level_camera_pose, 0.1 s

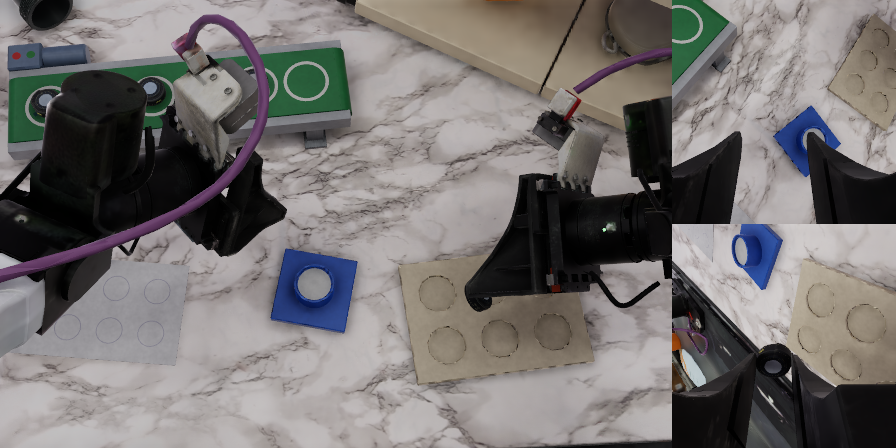R 150 753 230, -76 64 14, 65 72 24, 29. L -62 718 304, 72 51 47, 64 -23 -74, 49. Camera 853, 1 94 35, 100 -1 0
R537688307424564514565572524029 L485679326572551547564477426049

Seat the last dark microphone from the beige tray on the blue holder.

R529683308409540512541590515018 L492678318588530538544484412050
